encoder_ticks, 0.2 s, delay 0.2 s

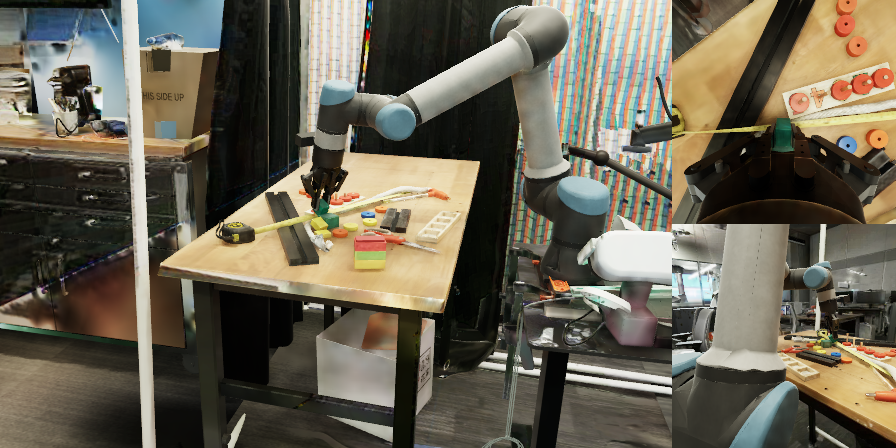R joints -333 -107 -99 -57 79 62, 620 109 57, 18 -13 -97, -59 -81 0, 22. Camera 189 1500 497, 26 -91 -32, -96 -27 1
-1742,826,917,1398,2942,2758,22

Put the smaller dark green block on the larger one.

-1773,815,990,1289,3034,2733,0
